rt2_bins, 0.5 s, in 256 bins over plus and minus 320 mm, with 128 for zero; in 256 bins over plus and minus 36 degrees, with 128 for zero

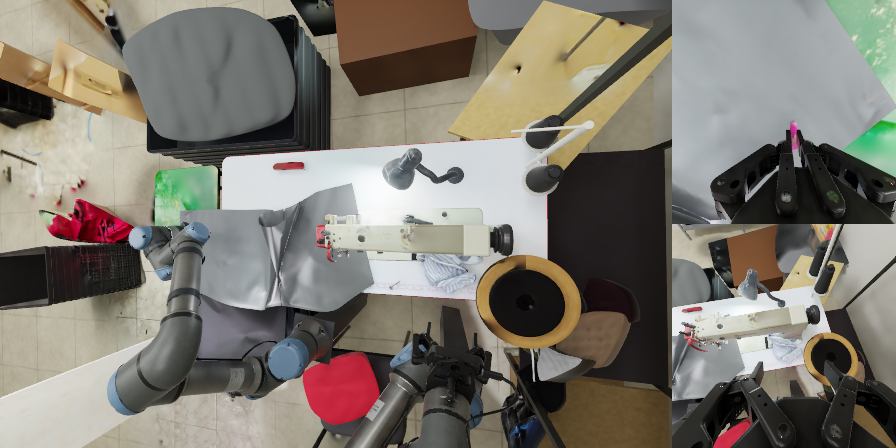R 266 -191 415, 47 -1 -88, -2 -100 0, 87. L 321 759 38, 0 -1 -100, 58 82 -1, 10. Camera 484 -134 1175, -3 29 -96, 14 -95 -29

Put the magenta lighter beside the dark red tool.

0 128 128 128 128 128 128 0 200 97 128 128 128 37 255
